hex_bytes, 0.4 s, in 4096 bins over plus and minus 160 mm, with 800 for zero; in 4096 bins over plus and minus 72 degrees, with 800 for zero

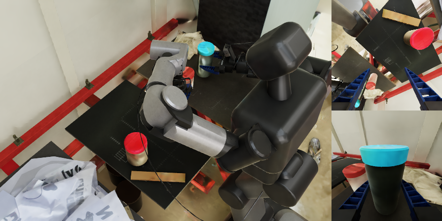R 189 1198 1209, -95 12 29, 29 0 96, 79. L 16 1046 825, 0 100 0, -98 0 -21, 101. Camera 1295, 0 80 60, 100 0 0

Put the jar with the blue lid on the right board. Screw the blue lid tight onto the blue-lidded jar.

7C5A0C9027637FE807A06800800800800800800000
